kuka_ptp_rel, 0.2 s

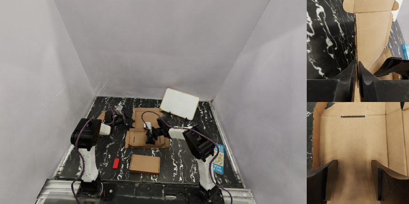R joints 33 122 68 6 -47 -38, 334 45 21, -2 86 -51, 100 3 1, 64. L joints -1 119 52 46 46 -33, 452 161 67, 63 -73 -25, -38 -58 72, 2. Camera -104 6 887, 68 0 -73, 3 -100 3

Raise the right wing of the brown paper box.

R: GRIP(64.1)
L: PTP_REL {A1 -0.04, A2 -0.86, A3 -5.99, A4 11.26, A5 -0.04, A6 0.81}
L: GRIP(0.9)
